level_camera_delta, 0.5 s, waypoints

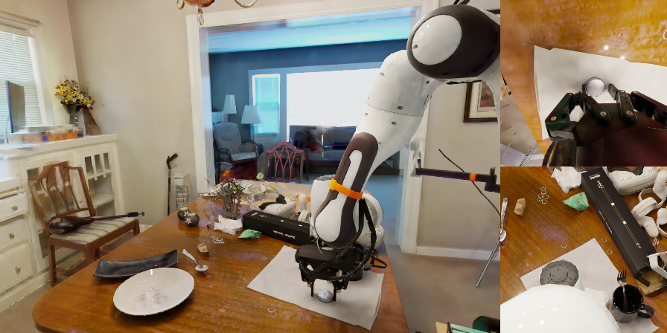R 201 524 738, 0 100 1, -94 0 35, 57. Camera 535, 0 20 98, 100 1 0

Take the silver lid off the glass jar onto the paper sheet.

R500454499499490500499
